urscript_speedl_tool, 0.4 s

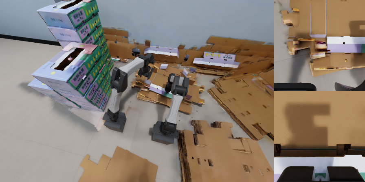R 351 859 557, 14 97 18, 90 -5 -44, 0. L 73 634 585, 17 91 37, 89 1 -45, 71. Camera 959, 0 83 56, 100 0 0

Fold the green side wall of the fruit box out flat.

speedl(in_tool([-0.064, 0.000, -0.054, 0.01, 0.35, -0.01]), a=5) # right
rq_move(255) # right
speedl(in_tool([0.000, 0.001, 0.002, 0.01, -0.02, 0.01]), a=5) # left
rq_move(1) # left
